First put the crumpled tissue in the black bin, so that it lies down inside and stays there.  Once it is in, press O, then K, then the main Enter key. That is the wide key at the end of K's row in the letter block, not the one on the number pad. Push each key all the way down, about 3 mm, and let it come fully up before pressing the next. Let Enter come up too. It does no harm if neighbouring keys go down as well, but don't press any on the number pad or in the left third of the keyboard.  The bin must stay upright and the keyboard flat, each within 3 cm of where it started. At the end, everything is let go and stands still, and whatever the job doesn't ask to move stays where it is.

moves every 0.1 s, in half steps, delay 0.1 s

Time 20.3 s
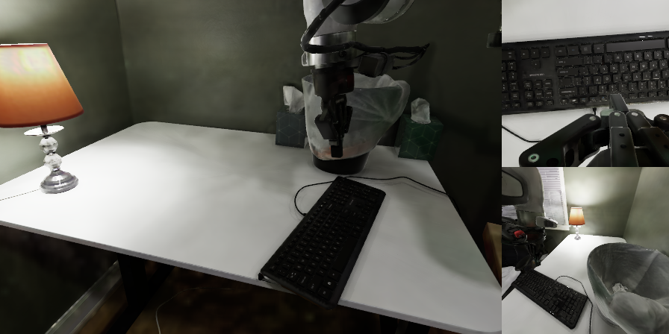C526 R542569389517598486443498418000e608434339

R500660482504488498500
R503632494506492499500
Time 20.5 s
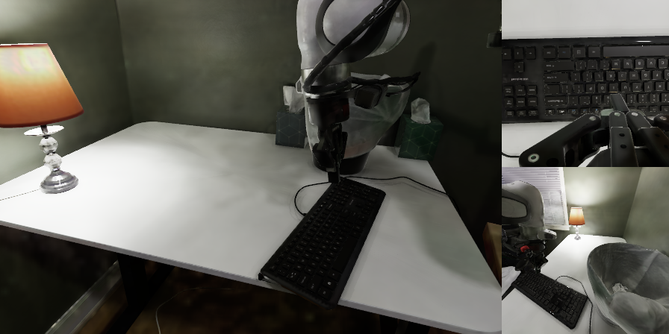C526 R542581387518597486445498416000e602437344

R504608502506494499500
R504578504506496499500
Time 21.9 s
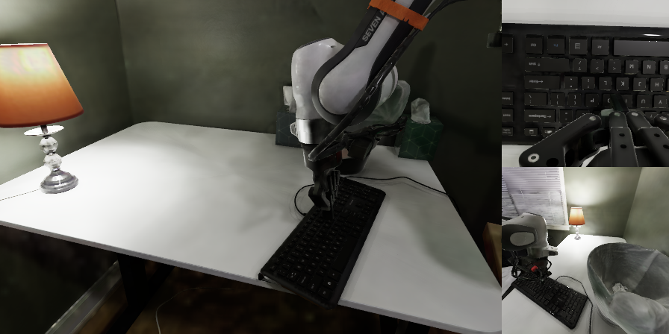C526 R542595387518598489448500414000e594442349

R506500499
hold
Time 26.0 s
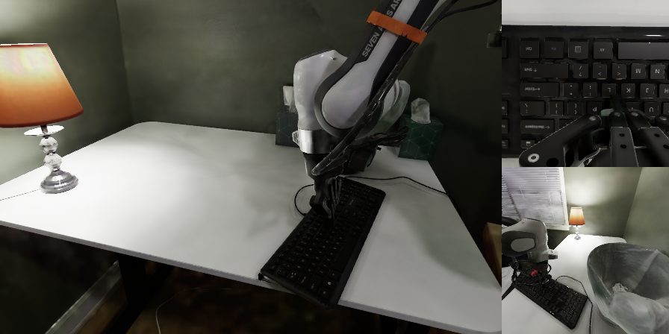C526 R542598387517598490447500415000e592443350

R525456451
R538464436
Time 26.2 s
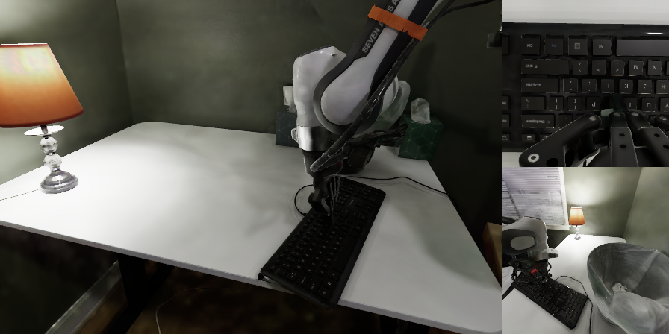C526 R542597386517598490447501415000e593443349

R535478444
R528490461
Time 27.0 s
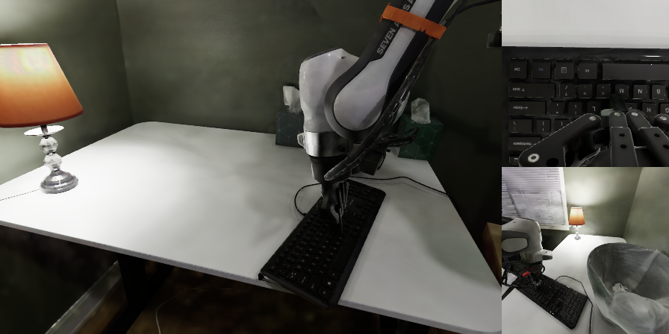C526 R545599381519598489448501415000e593442348

R502506500
R502504500
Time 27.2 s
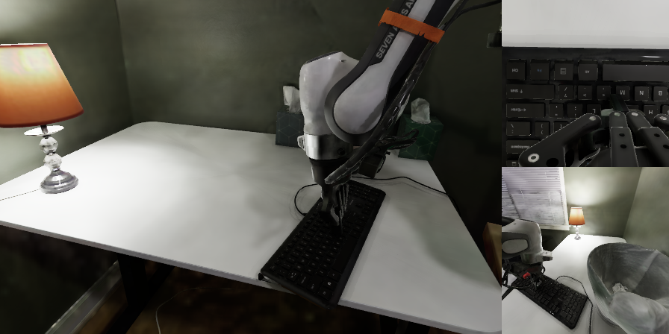C526 R545600381519598489448501415000e592442348

R502504500
R500506500
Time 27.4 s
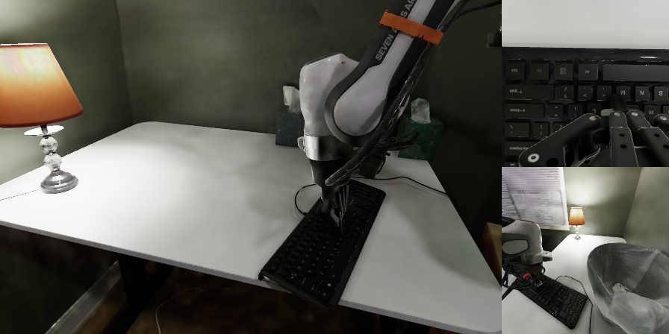C526 R546600381519598489448501415000e592442348

R500506500
R500506500
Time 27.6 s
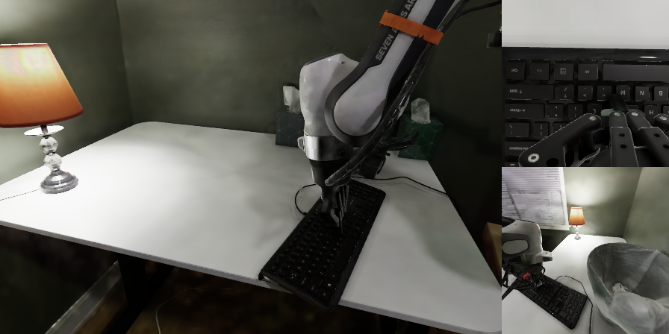C526 R546600381519598489448501415000e592442348

R500506500
R500506502
R500506502
R500506502
R500506500
R500506500
R500506502
R500506502
R500506500
R500506502
R500506502
R500482502
R500460500
R507452511
R512444521
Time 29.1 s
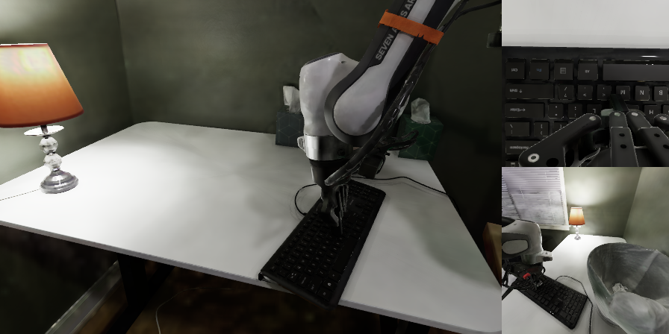C526 R545599381518598490447501415000e593442348

R533448547
R551454569
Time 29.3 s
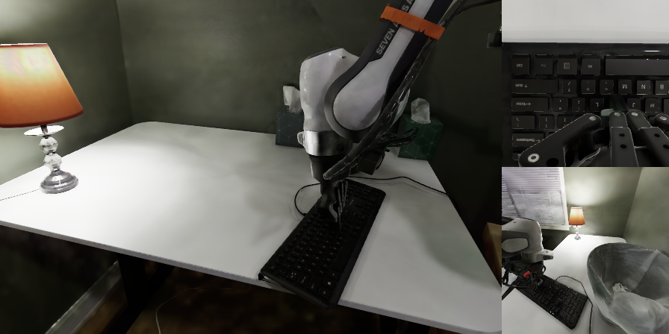C526 R545597384517598490446501416000e594441348

R563464584
R565472590
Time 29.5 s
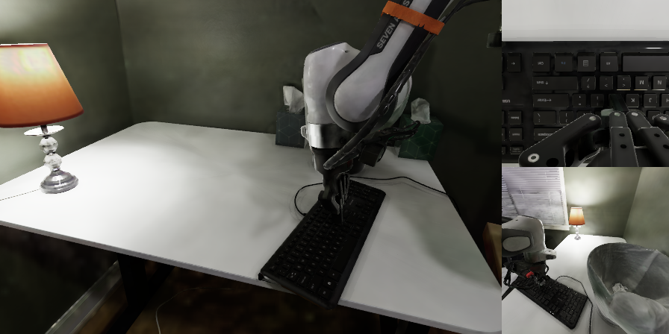C526 R550595392517598491446502416000e596441350

R555478571
R541484552496496498500
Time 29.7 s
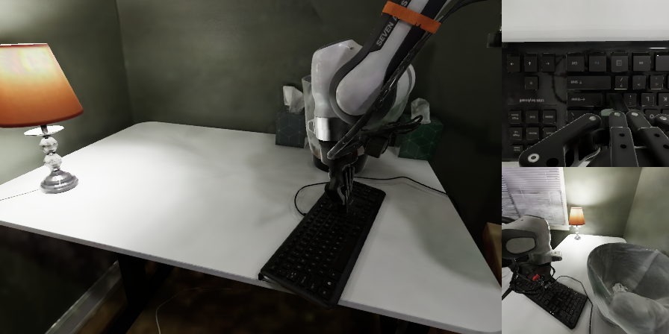C526 R554595399517598491445502416000e598441351

R522496524496496498500
R511506505496496498500
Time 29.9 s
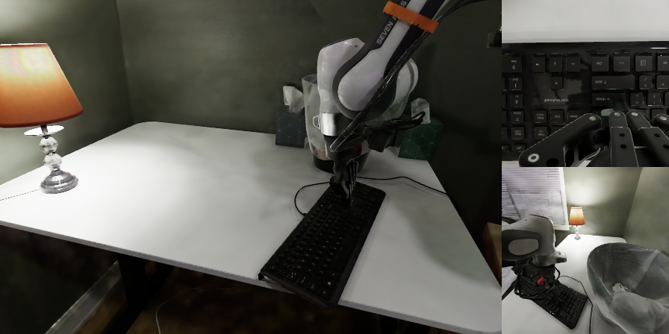C526 R556595401517598491445502416000e598441352

R505512491494494499500
R501514490496494498500
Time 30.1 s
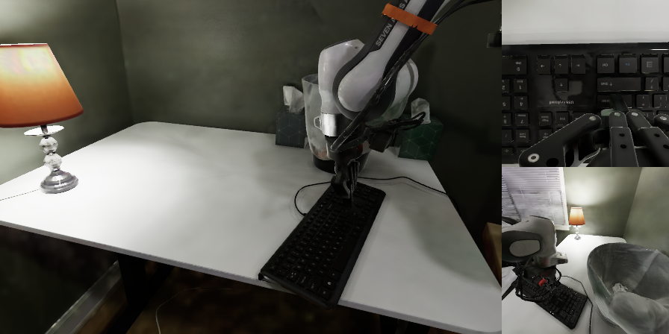C526 R557597401518598490445502416000e597442353

R497514490496496500500
R495512490
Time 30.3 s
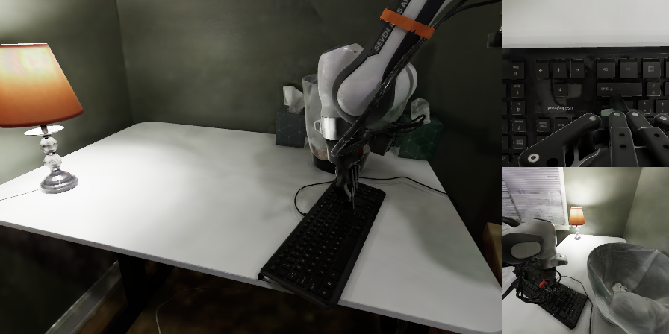C526 R557598400519598489445501416000e596442353

R493508491
R491504491
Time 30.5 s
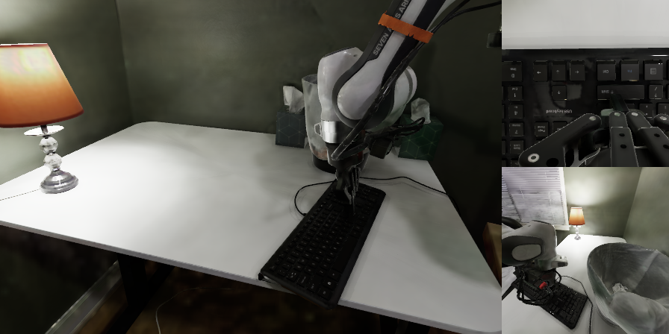C526 R558600400519598489445501416000e595443354

R491502491
R491502493
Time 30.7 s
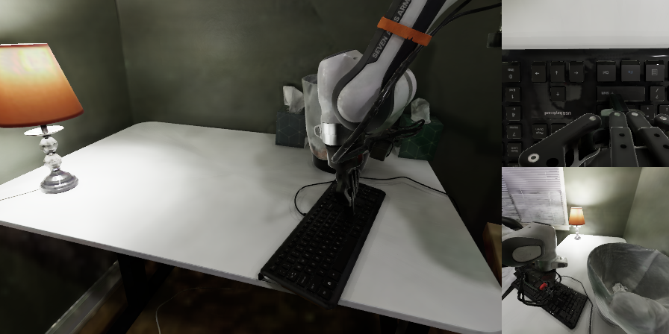C526 R558600400519598489446501416000e595443354

R491504493
R491508493
R491508493
R491508493
R491508493
R491508493
R491508493
R491508493
R491508493
R491508493
R491508493
R491508493
R491508493
R491508493
R491508493
R491482493
R491456493
R491426493
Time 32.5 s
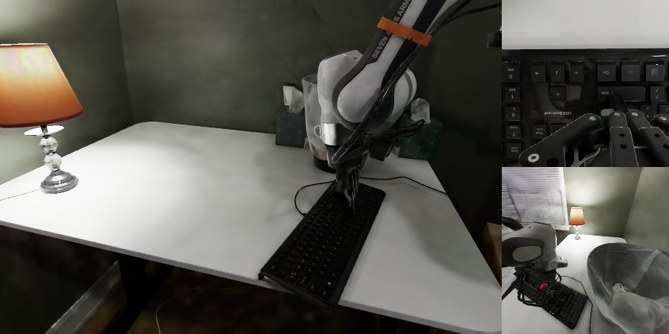C526 R557599400519598490446501416000e596443354

R493396491
R499390488
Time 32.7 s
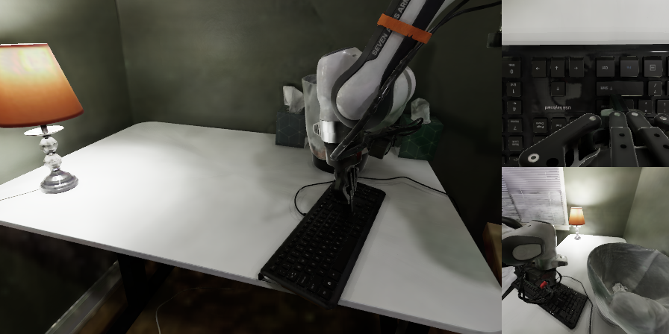C526 R556595401518598490446501416000e598441352

R505396485
R508422483
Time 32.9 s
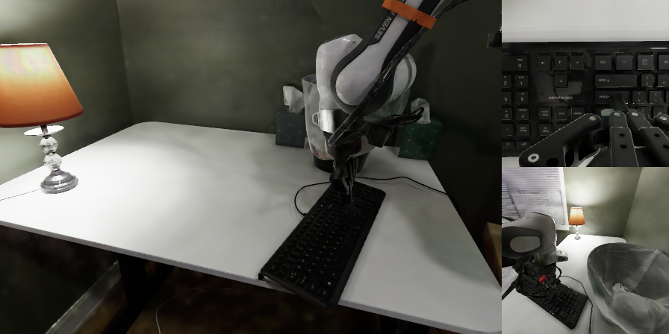C526 R555590401518598490446501416000e600440350

R510448481
R514466479
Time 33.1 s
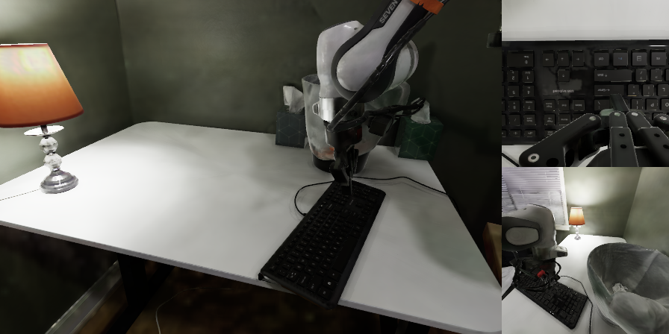C526 R555586402517598490445501416000e602438349

R514474479496496498500
R514476479
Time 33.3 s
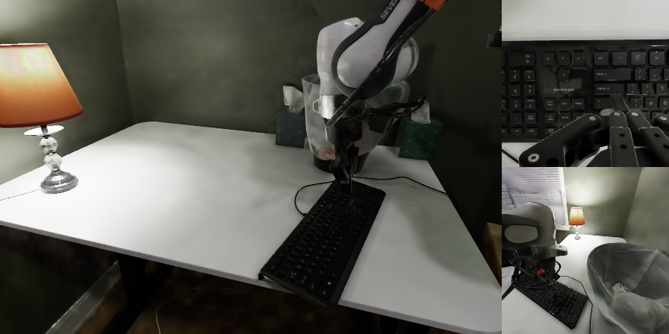C526 R555586401517598490446501416000e602438348

R514476479
R512476483
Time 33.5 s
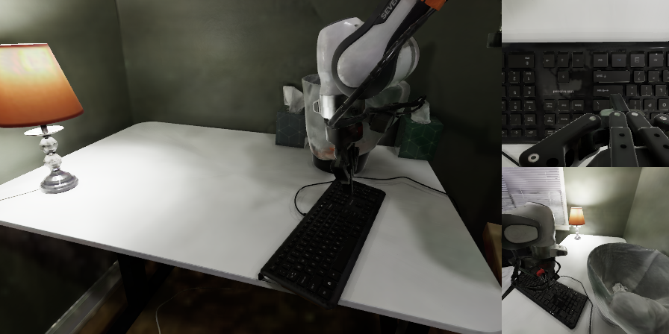C526 R555586401518598489446501416000e603438348

R509480487
R505486491
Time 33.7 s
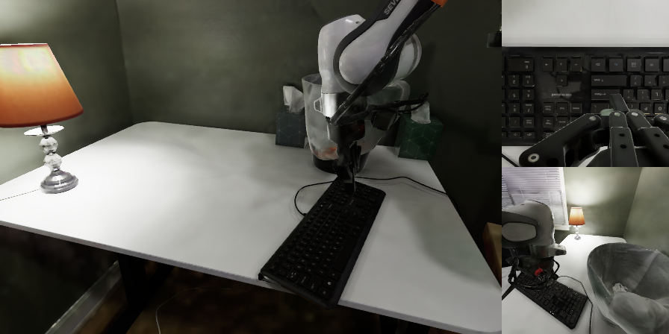C526 R556584399518598489447500415000e604437346

R502494496
hold
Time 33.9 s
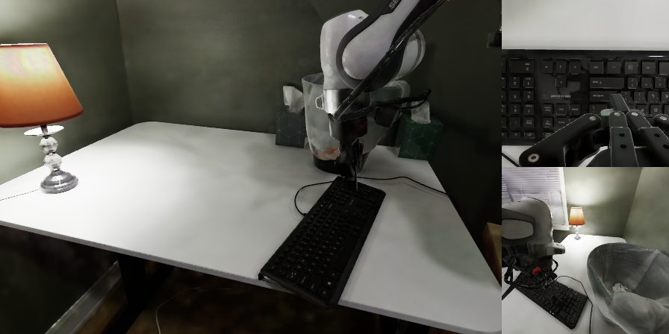C526 R557583399518598489447500415000e606436345

R498506502
R498506504
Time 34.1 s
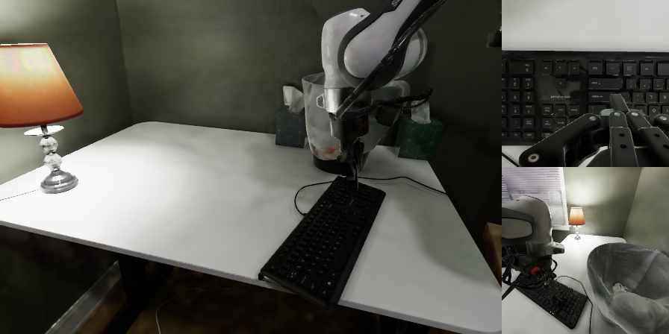C526 R557582398518598489447500415000e606436345

R498506504
R498506504
R498506504
R498506504
R498506504
R496506504
